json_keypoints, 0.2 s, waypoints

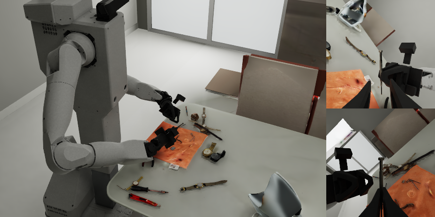R 428 1 130, 30 95 0, 72 -22 -66, 4. L 408 59 144, 62 -78 0, -58 -46 67, 27. Camera 910 -1437 1292, -29 77 -56, 93 35 0
{"right": {"points": [391.8, -113.7, 129.7, 419.0, 3.5, 138.1, 436.3, -1.8, 122.3]}, "left": {"points": [333.3, 152.5, 143.5, 394.7, 47.9, 159.1, 421.9, 69.7, 127.9]}}

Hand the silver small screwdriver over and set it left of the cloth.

{"right": {"points": [392.0, -113.7, 128.9, 420.4, 3.0, 136.7, 434.9, -1.3, 123.6]}, "left": {"points": [336.3, 151.7, 143.9, 396.7, 46.3, 159.5, 425.0, 69.0, 127.5]}}
